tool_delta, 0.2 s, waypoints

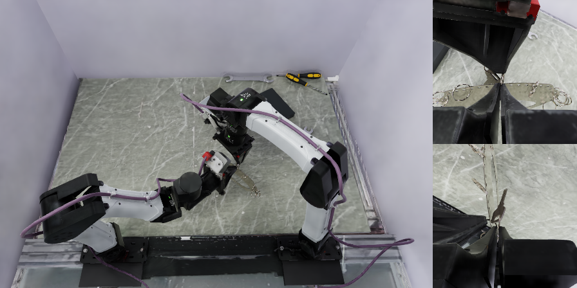R 84 772 413, -7 100 5, 71 1 70, 3. L 69 787 386, 73 8 67, 68 -10 -73, 2. Camera 957, 2 86 52, 100 -2 0

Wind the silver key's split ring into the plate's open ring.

R500494494500507501497 L502500500500501500498
